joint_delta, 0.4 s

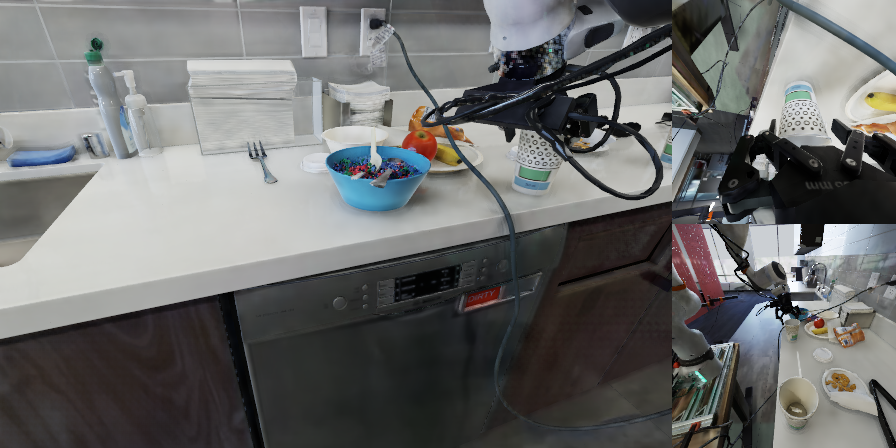R joints -11 9 38 -129 -46 111 136, 470 82 91, 5 -63 -78, 99 13 -3, 88. Camera 197 662 248, 73 -46 -50, -54 -84 0

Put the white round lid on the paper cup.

R521449510541567439443501
